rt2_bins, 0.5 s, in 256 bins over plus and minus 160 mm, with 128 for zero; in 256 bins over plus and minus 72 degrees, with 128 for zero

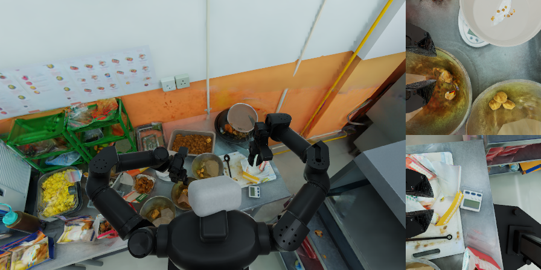R 410 -260 194, -22 -2 -97, -10 99 0, 19. L 348 154 107, 3 -1 -100, -28 -96 1, 38. Camera -114 29 1268, 56 -1 -83, -2 -100 -1

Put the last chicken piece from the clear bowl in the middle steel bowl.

0 128 128 128 128 128 128 201 180 170 144 129 130 70 150
